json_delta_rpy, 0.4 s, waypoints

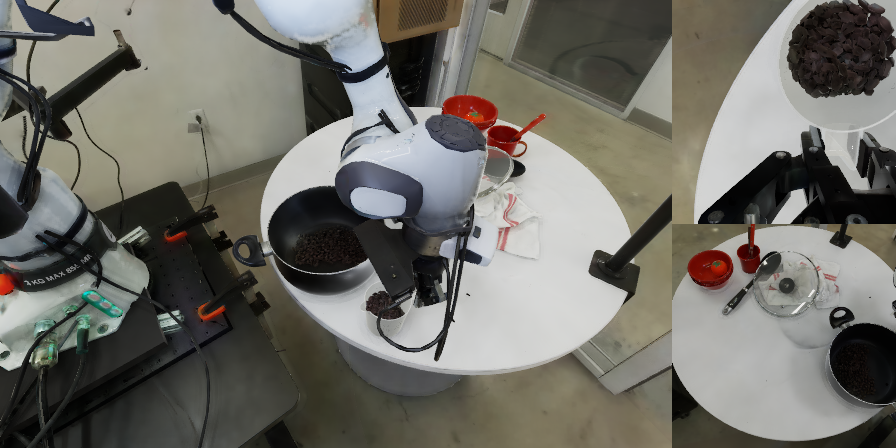R 447 -281 76, -1 -2 -100, 27 96 -2, 26. Camera 158 -479 634, 36 57 -74, 82 -57 -4

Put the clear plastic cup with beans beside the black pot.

{"arm": {"position": {"x": 1.9, "y": 5.7, "z": -7.1}, "rotation": {"roll": 1.3, "pitch": -0.7, "yaw": 0.9}, "grip": 0.00}}
